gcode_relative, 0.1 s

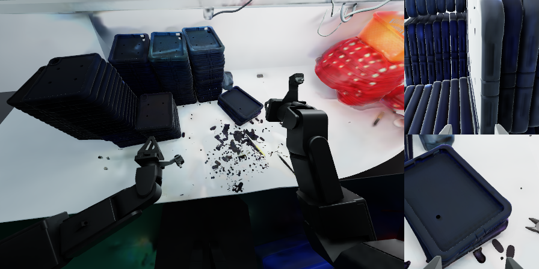R 549 -229 216, 84 0 -55, 0 -100 -1, 37. L 429 203 153, 98 15 -8, -8 -1 -100, 25. Base. Camera 218 26 566, 50 0 -86, 0 -100 0

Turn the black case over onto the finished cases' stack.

M2
